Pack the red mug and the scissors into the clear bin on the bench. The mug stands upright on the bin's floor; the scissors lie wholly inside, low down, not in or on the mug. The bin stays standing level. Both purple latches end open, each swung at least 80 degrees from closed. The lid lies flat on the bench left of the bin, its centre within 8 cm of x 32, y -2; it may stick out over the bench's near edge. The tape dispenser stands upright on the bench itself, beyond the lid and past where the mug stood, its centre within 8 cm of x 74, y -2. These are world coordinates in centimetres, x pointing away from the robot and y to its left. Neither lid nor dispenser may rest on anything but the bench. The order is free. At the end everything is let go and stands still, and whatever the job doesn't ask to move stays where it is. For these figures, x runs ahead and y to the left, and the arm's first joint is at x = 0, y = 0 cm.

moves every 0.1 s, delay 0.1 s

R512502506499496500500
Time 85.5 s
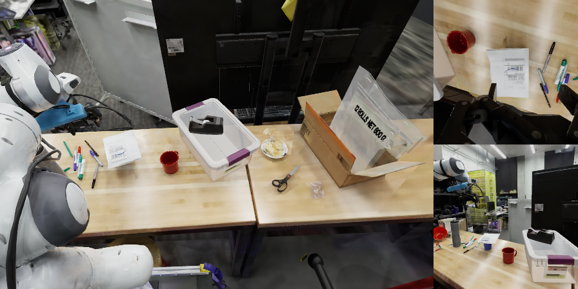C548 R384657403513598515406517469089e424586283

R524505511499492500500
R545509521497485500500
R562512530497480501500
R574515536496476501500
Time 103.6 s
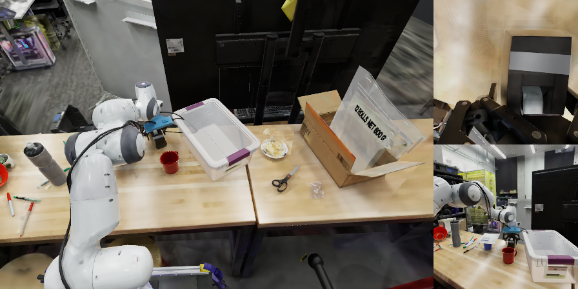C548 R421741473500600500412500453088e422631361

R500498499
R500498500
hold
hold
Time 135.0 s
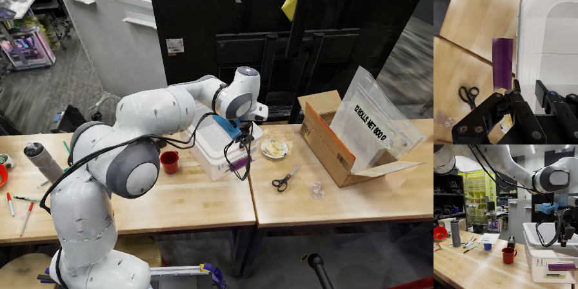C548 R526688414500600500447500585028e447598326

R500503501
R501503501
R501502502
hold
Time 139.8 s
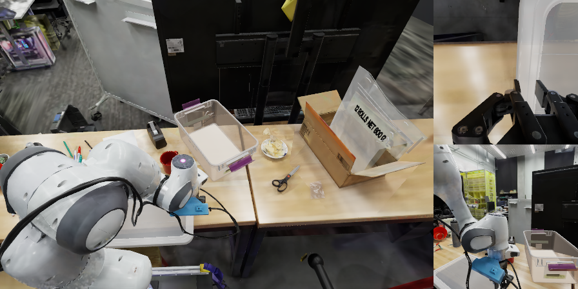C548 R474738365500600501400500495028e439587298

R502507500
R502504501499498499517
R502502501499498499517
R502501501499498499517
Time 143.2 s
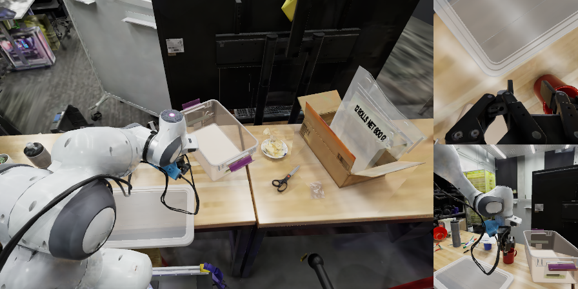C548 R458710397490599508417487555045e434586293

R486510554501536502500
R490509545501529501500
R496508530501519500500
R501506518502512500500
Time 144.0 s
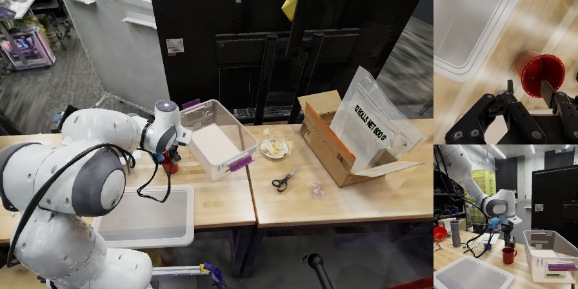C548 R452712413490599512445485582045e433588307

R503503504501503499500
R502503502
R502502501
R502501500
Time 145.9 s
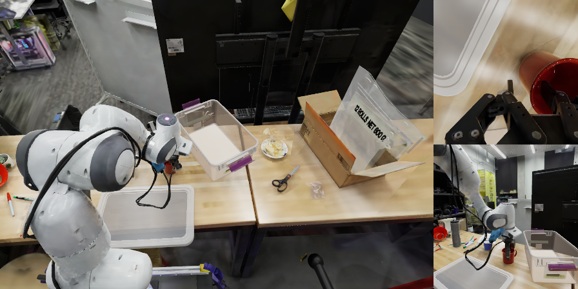C548 R452729416492599512448486584044e433593320

R498498501501499501460
R498498501501499501469
R498499500501499501479
R498499499501499501489
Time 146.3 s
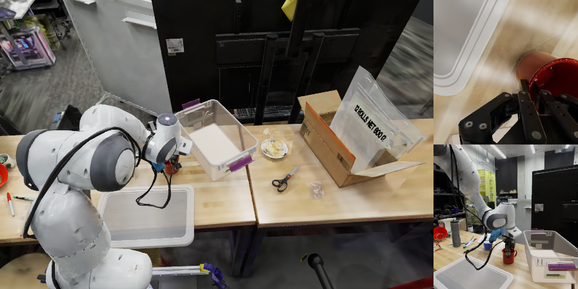C548 R452729417492599513448485584009e433593320

R499500499500499500492
R499500498500499500492
R499500498500500500492
hold
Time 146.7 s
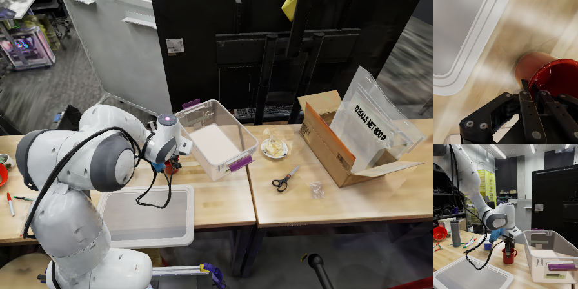C548 R451729417491599513447484583008e433593320

hold
hold
hold
R501493498
R501485498
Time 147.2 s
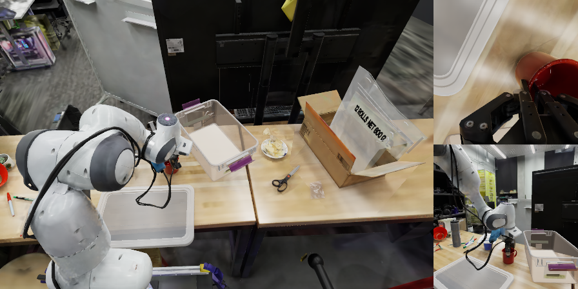C548 R451729417491599513447484583008e433592320

R500472498
R500459498
R499440497
R500426496
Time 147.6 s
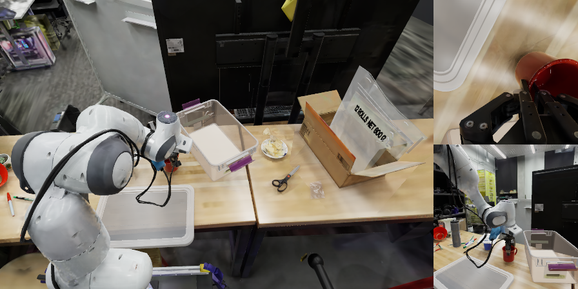C548 R451724417491599514447483583008e433591316

R501416496
R502412496
R504419496
R505427496498501498492
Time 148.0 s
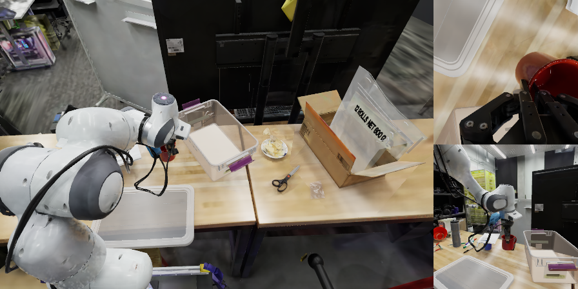C548 R450702417489598515446481582008e433587304

R507443496497502497492
R508455497497502497492
R509472498496502497492
R509484498496502497492
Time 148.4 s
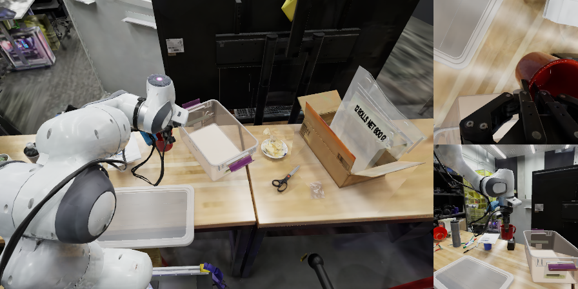C548 R449686417488598516445480581008e432586295

R510491498496503497492
R510494499497503497492
R510494499497503497492
R510494499497502497492
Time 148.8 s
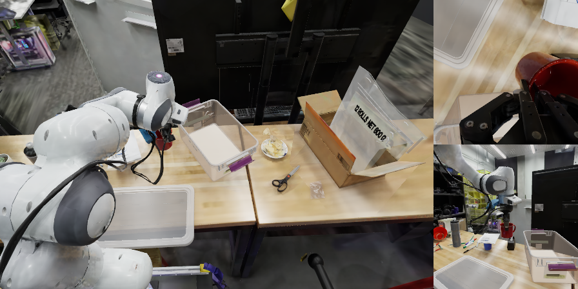C548 R449684417488598515446481582008e432586294

R508494500497502497492
R505496501
R502498502
R499501502
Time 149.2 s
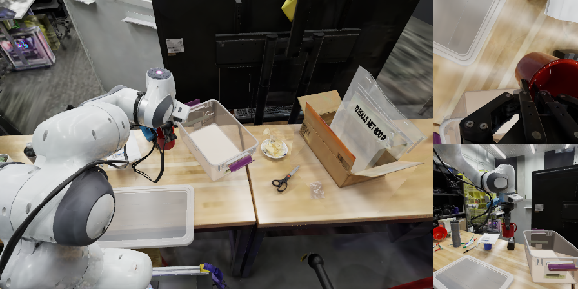C548 R452682416491599513447484583008e432586294

R499503502
R499503501
R500502501
hold
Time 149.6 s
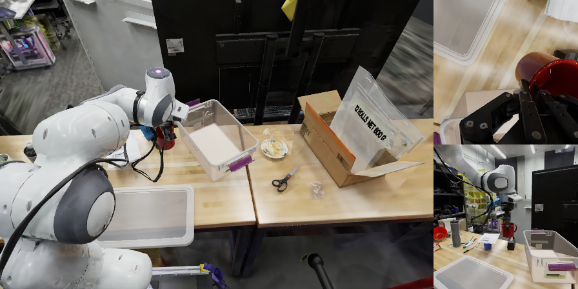C548 R451683416492599512447485583008e432586295

hold
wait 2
R506493508
R511487516
R523481533
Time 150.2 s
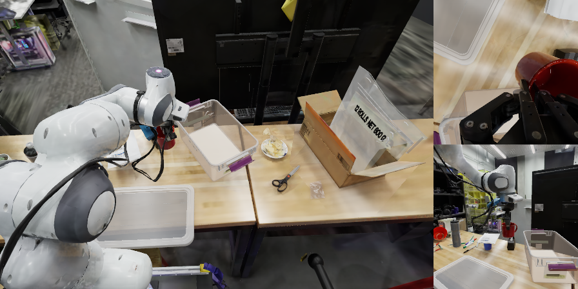C548 R452682417492599513447485583008e432586296

R533479547
R543485560
R548493569
R549501575499498502492
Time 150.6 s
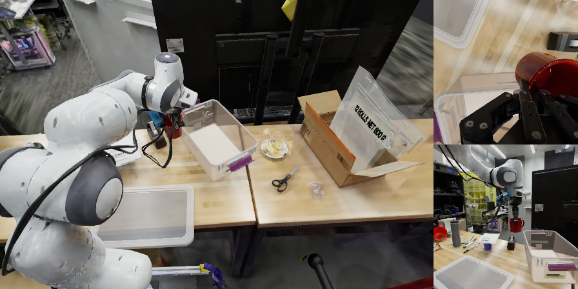C548 R462675428494599514448485584008e434588306

R547506579499498503492
R546510580500497503492
R546513581500497503492
R537531567500497502492
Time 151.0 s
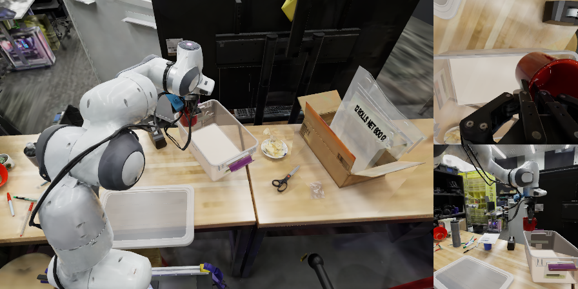C548 R476676448494599513449486585008e438596326

R527548554500497502492
R514564536500497502492
R504571523501497502492
R500572516503497502492
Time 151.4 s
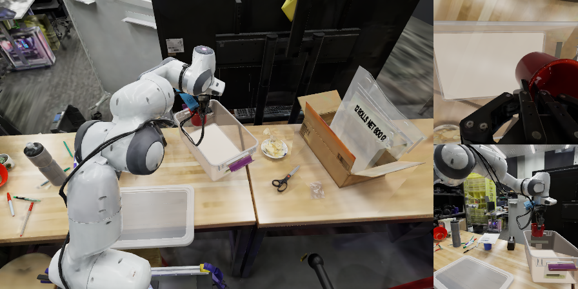C548 R485691460493599510448488585008e443609343

R498572511504498502492
R497569507504498502492
R497566504504499502492
R497552503504499502492
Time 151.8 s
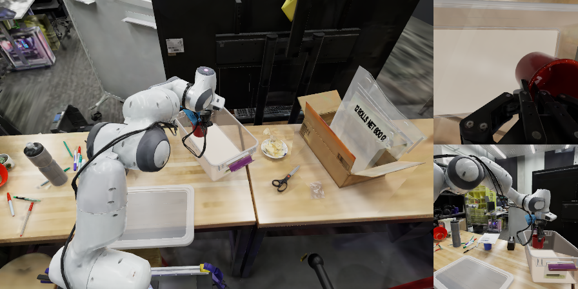C548 R486714463493599510448488584008e445616350

R498539502504499501492
R498524502504499501492
R498515502504498501492
R497507502504498502492
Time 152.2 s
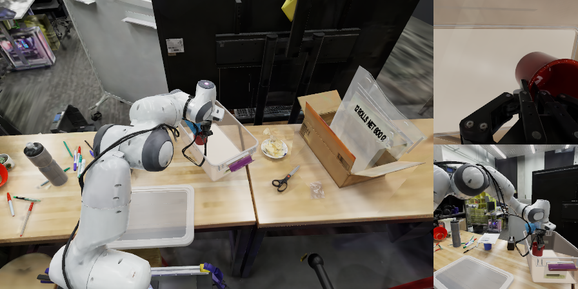C548 R486727463493599510448488584008e446621353

R497504501504499502492
R497504501504499501534
R497504501504499501534
R496504501503499501533
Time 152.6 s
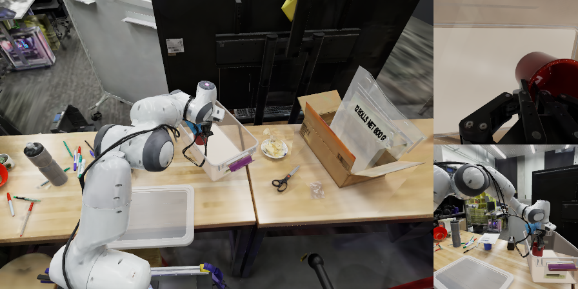C548 R486727464493599510447487584014e446621353

R496504500503499501523
R497503499502499501513
R498502498
R498500498
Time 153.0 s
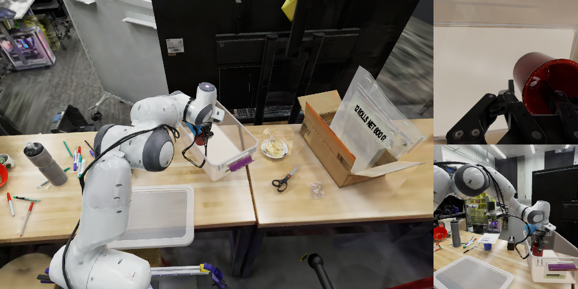C548 R485729464492599513447485583043e446621353

R499498498
R499497499
R499497499
R499497499
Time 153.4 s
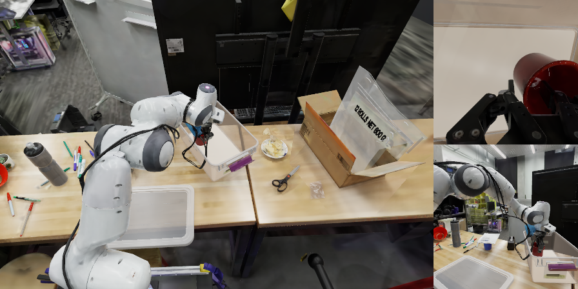C548 R485729464491599513447484583043e446621353

R499498498
R500499498
hold
hold
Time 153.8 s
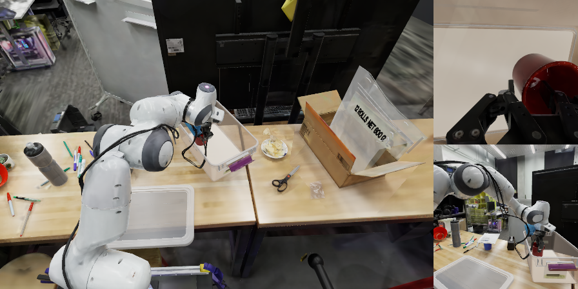C548 R485728464491599513447484583043e446621353

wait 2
R501488500
R500476500
R500454500
R499436498
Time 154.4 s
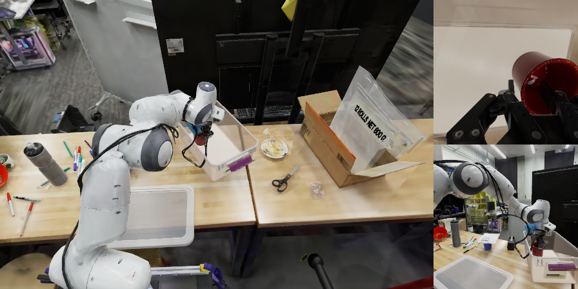C548 R485725464492599514447484583043e445619352

R501419496
R504410495
R525418485497500498500
R545430476496499496500
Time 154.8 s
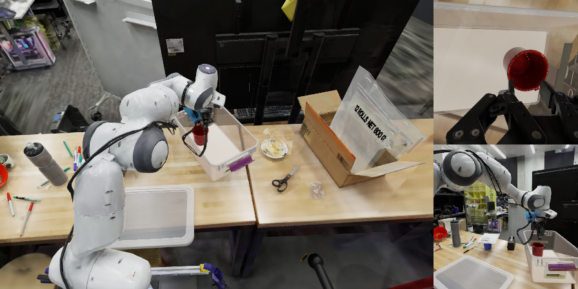C548 R485702464490598516446481582043e445612346

R569459464495498494500
R586484456495497494500
R594502452495496493500
R596510450495495493500
